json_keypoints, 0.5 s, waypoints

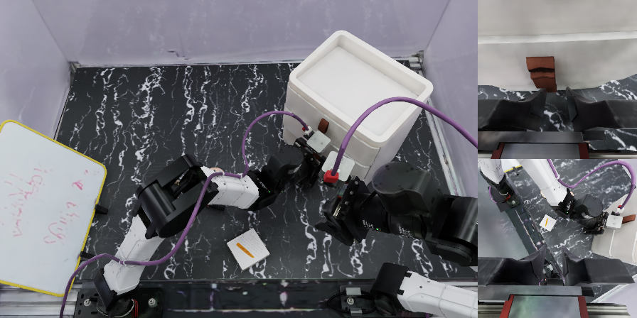R 100 -137 276, 41 70 -58, 86 -50 0, 35. L 346 -180 46, 63 -71 -32, -75 -66 0, 44. Camera -180 0 950, 51 2 -86, 0 -100 -3
{"right": {"points": [50.7, -221.6, 345.7, 76.3, -123.4, 275.9, 124.0, -151.2, 276.1]}, "left": {"points": [271.4, -94.6, 84.5, 322.4, -201.3, 46.4, 370.6, -158.9, 46.1]}}

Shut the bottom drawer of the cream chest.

{"right": {"points": [50.7, -221.2, 345.4, 76.7, -123.1, 275.6, 124.4, -151.3, 275.8]}, "left": {"points": [276.4, -94.8, 85.1, 329.0, -202.1, 51.0, 377.3, -159.0, 51.2]}}
